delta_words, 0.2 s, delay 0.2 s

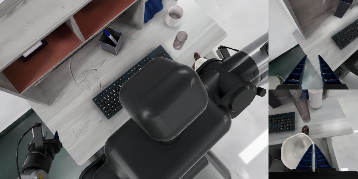R 371 1168 355, -41 78 48, 81 8 58, 5. L -345 1047 11, -7 79 61, 99 0 11, 38. Camera 1246, 0 98 19, 100 0 0

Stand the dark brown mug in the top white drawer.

R right 62 down 18 near 9 tipaway 2 cw 7 tipright 3 close 5 L right 0 open 1
